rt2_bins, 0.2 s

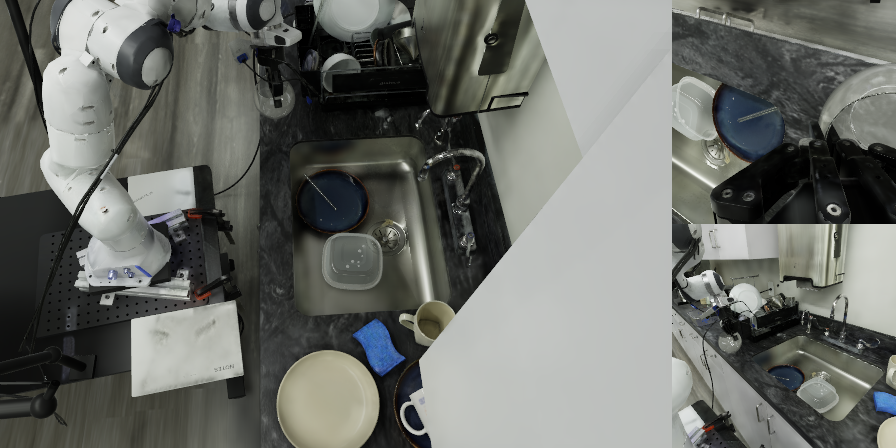R 423 328 92, -2 -44 -90, -10 89 -44, 6. Camera 394 -605 1152, 10 44 -89, 98 -20 1

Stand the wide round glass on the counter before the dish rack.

0 127 128 123 128 129 128 255
